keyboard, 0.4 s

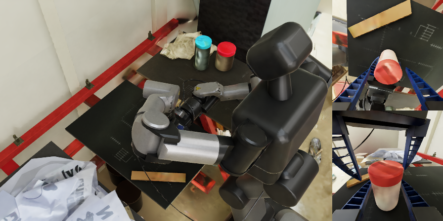R -17 1233 765, -64 9 -76, -77 0 64, 71. L -13 1186 770, 0 100 0, -94 0 34, 101. Camera 1295, 0 80 60, 100 0 0

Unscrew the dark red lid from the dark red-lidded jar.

R> x41 L> x54
